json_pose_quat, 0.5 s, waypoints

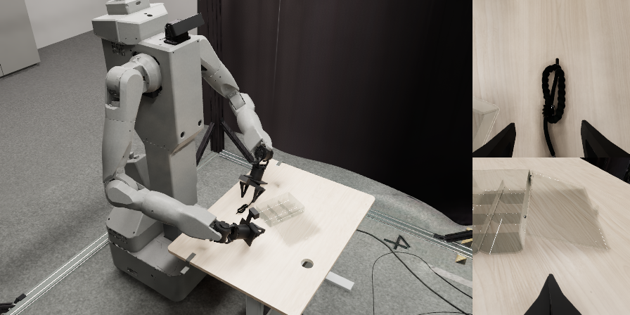R 577 -123 50, 41 82 -40, 89 -45 0, 0. L 416 27 50, -4 -52 -85, -100 8 0, 57. Camera 1215 -1293 1323, -45 69 -56, 84 55 0
{"right": {"position": [0.577, -0.123, 0.050], "rotation": [0.288, -0.713, -0.439, -0.465], "gripper": 0.000}, "left": {"position": [0.416, 0.027, 0.050], "rotation": [0.199, 0.652, -0.708, 0.186], "gripper": 0.057}}

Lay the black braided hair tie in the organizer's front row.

{"left": {"position": [0.411, 0.011, 0.031], "rotation": [0.199, 0.653, -0.707, 0.186], "gripper": 0.058}}
